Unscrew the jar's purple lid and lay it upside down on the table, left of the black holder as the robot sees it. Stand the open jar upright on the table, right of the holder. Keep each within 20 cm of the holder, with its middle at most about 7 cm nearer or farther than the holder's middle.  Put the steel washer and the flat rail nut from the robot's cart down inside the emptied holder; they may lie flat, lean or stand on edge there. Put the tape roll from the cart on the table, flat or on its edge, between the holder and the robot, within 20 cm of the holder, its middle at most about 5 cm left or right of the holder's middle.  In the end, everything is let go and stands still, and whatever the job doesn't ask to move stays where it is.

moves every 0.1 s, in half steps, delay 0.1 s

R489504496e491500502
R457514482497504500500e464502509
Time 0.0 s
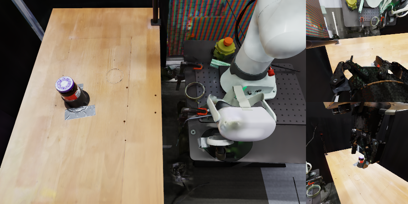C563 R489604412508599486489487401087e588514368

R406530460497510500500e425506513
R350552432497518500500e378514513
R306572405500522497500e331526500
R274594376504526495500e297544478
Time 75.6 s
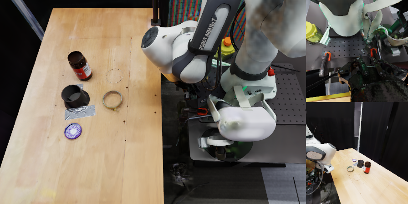C563 R548677346555583494489500401025e567516358

hold
hold
hold
hold
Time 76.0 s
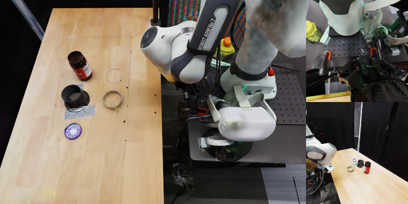C563 R547677346555583494489500401025e566517358

hold
R516508498499492496506
R532516496500484490506
R548528494501480487500
R557536490502478486500
R553540491502482489500
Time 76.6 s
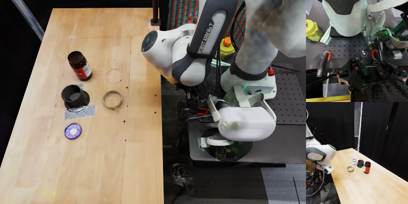C563 R552679347560580497496499400031e563518356

R546544491501488494500
R533538491500494497500
R526532488
R518522487
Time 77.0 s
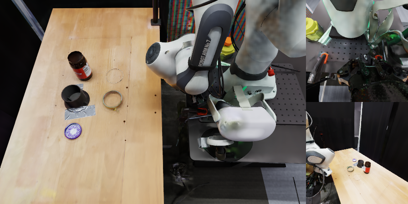C563 R557685347562578501502500400031e557521353

R512516486
R508510484
R505508484
R505508484
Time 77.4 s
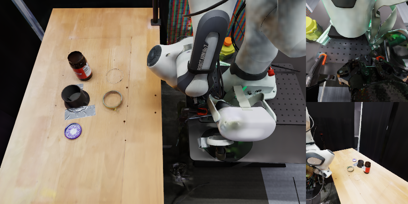C563 R557686347563578501502500400031e554522352

R505508484
R505508484
R505508484
R505508486
R507506492
R500500500
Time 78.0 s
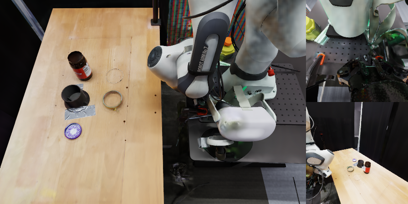C563 R557686346562578501501500400032e554522352

hold
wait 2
R500500500500500500468
R500500500500500500468
R498496501500500500472
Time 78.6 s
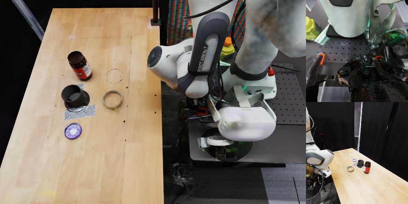C563 R557686346562578501501500400018e554522352

R498492504500500500481e512494506
R498486507500500500491
R498486507500500500491
R498486507500500500491
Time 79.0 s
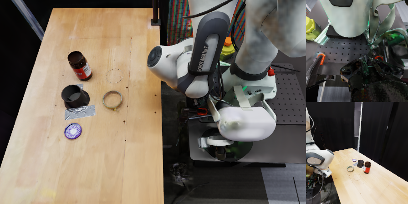C563 R557686346562578501501500400009e555522352

R498486507
R498486507
R498486507
R499486506
R498472504
R497462502
R477452502
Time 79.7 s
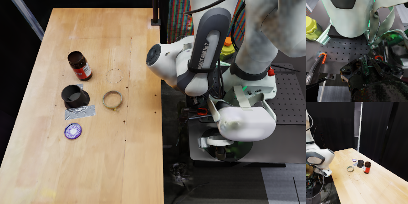C563 R556684347562578501502499400009e557520353

R460448500
R444444499
R436442497
R447424499
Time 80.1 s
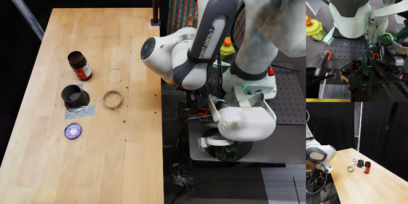C563 R550676347562578501503499400009e565517357

R463408500
R478428501
R488452501
R497478502
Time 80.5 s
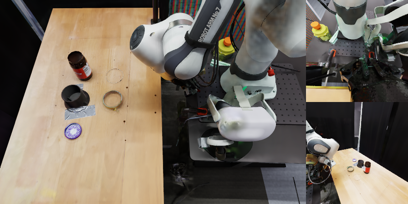C563 R546665346562578500503498400009e572515360

R501496504
R504504505
R504506505
R502504503
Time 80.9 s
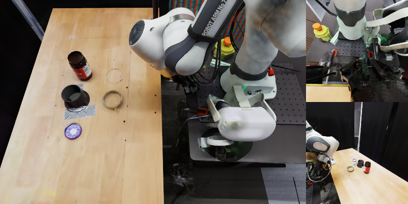C563 R546664347562579500502499400009e575514361

R501504502
R500504500
R499504498
R499504498
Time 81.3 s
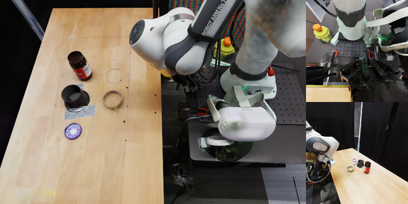C563 R546664347562578500501499400009e575514361

R499504498
R496502498
R496502498
R494500499
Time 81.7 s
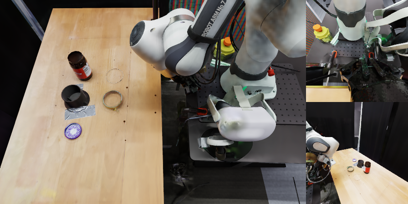C563 R546664347563578501502500400009e575515361

R494500499
R494500499
R494500499
R496502498
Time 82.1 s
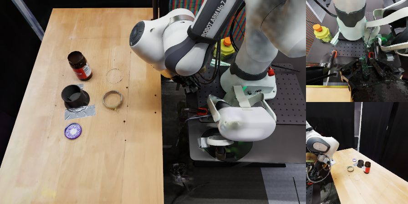C563 R546664347562578501501500400009e575515361

hold
hold
hold
hold
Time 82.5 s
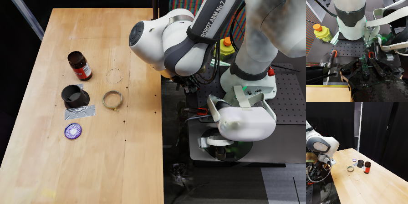C563 R546664347562578501502500400009e574515361

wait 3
R470496500500500503491
R441494501500500507491
R415490503500500510491
R403492507501500512491
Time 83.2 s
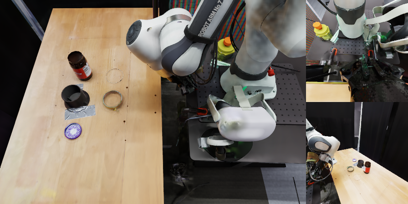C563 R540664346560580500501499400009e573515360

R400492509500500510491
R400494512500500510491
R400496512500498510491
R400496512500498510491
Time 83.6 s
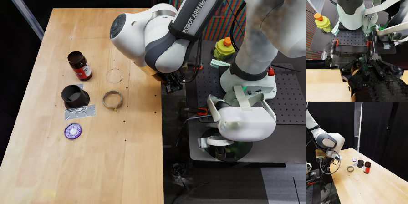C563 R525662346554584500500500400009e569516359

R398496510500496510491
R398496510500496510491
R397496512500496510491
R397498512500496510491
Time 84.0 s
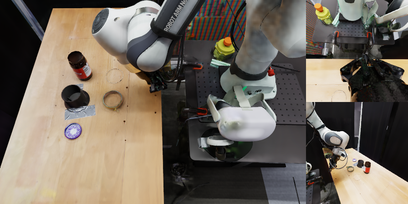C563 R510661346548588500500500400009e563518358

R397498512499496508491
R397498512497496510491
R396498510497496510491
R394498508498496511491
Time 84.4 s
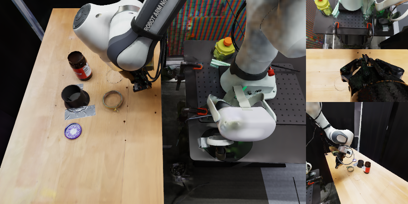C563 R495660346543590500500500400009e557520356

R393498507498496511491
R393498507500496510491
R393500507499496508491
R393500507499496508491
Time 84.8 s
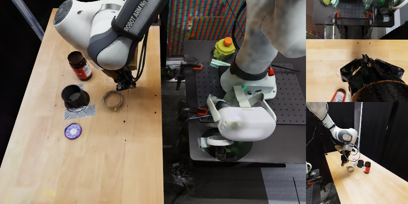C563 R480659346537593500499501400009e551523355

R393498507497494510491
R394498504497496510491
R394496504497496510491
R394496501497496510491
